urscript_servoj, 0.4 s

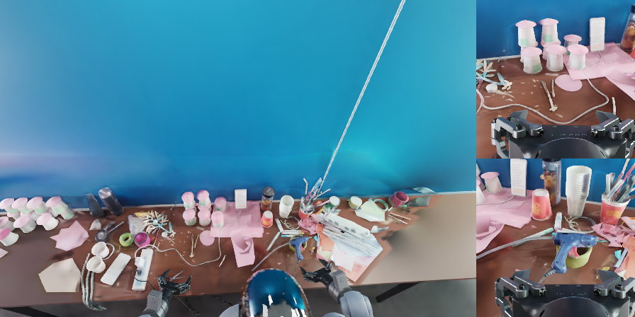R joints -111 67 62 138 22 -39 -25, 320 -292 118, 74 23 -63, 30 -95 0, 102. L joints 108 -81 -73 -136 -14 33 45, 307 318 136, 80 -23 -55, -28 -96 0, 103. Camera -43 72 1250, 69 -4 -72, -5 -100 0
servoj([-1.9405, 1.1713, 1.0808, 2.4044, 0.3896, -0.6773, -0.4398]) # right
rq_move(4) # right
servoj([1.8909, -1.4108, -1.2669, -2.3820, -0.2425, 0.5792, 0.7774]) # left
rq_move(0) # left

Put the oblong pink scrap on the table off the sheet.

servoj([-1.5681, 0.5519, 0.4752, 2.4079, 1.0841, -0.7248, 0.4639]) # right
rq_move(35) # right
